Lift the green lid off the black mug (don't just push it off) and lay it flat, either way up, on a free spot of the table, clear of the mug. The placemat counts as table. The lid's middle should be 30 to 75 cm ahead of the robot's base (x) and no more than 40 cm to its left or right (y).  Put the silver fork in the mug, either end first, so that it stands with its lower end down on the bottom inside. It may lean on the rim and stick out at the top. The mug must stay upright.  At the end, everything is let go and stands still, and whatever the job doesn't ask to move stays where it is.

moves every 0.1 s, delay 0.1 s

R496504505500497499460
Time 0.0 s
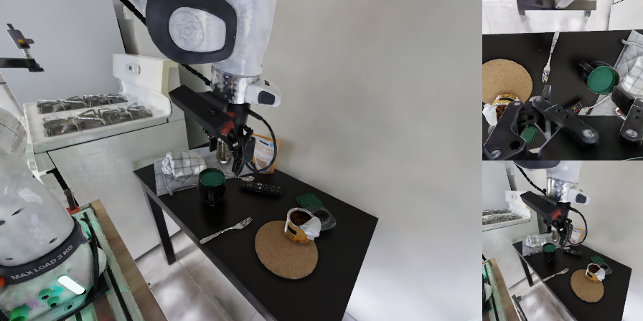C532 R491563347487598516432480570083e399453290

R493507509499495499460
R485515520499486497460
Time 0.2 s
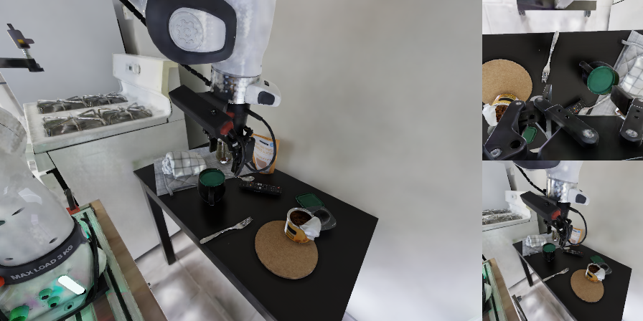C532 R491563347486598515432480570076e399453290

R480521528498478495460
R475527534497470493460
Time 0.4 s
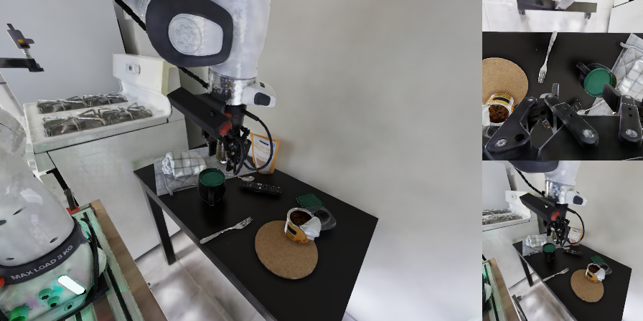C532 R488565350486598514428480566058e399453290

R473529536496464491469
R474530535496461490478
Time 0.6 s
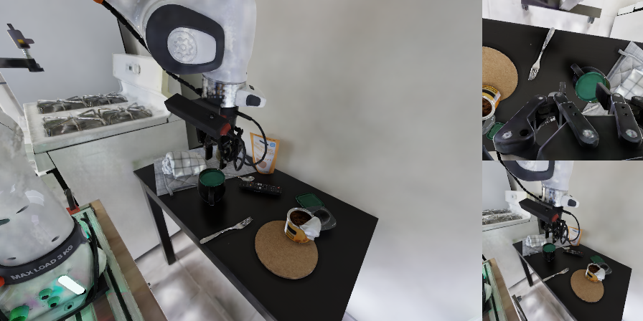C532 R484569356487599511418483555040e400453291

R475529534496459490486
R474531535496458490500
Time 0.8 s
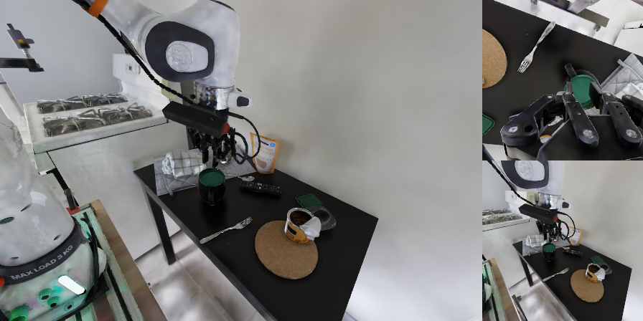C532 R480573361490599507408488538024e402452293

R473533537496458490500
R475538535497466492500
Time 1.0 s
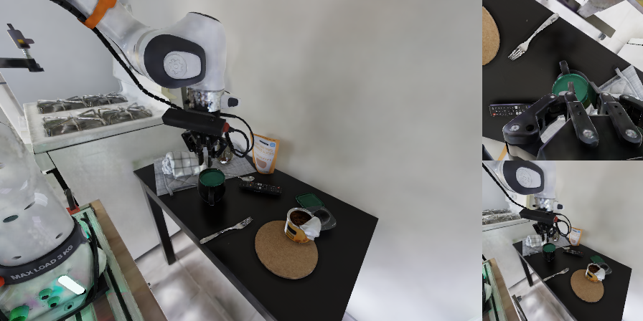C532 R475578367494600503402493519021e403452295

R478543532498474494500
R488540521499484496500
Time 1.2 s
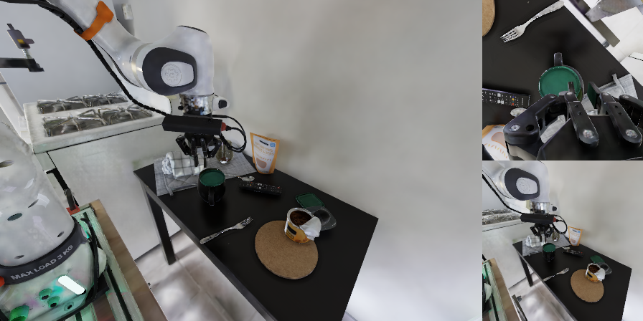C532 R470583373497600501400497502021e406452299

R496535511499491498500
R502522504499495499500
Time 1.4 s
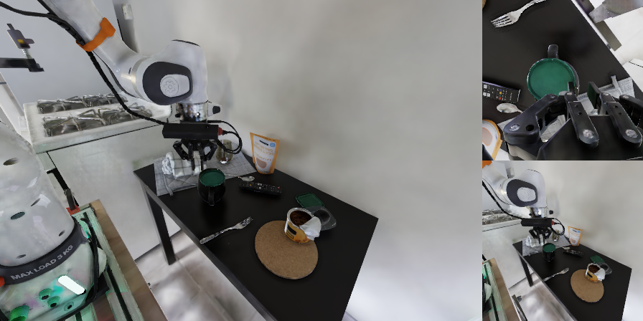C532 R467589376499600501400499495021e408451303

R504511502500497499500
R504503502
